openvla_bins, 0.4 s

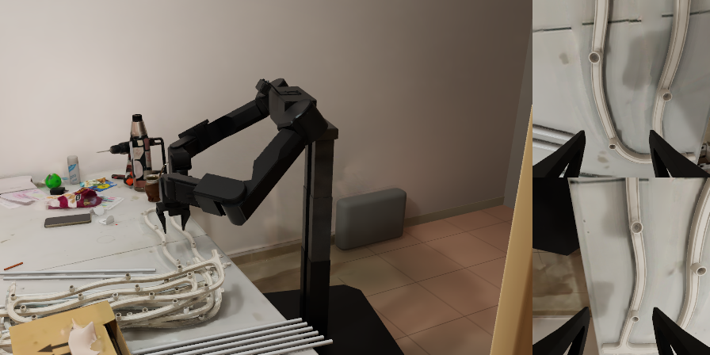R -323 93 2106, -1 94 35, -91 14 -40, 56. L -315 174 1884, -1 94 35, 93 -12 34, 58. Base. Camera 910, 0 -94 -34

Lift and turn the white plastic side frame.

128 128 128 128 128 128 142 128 128 128 128 128 128 148 144 131 125
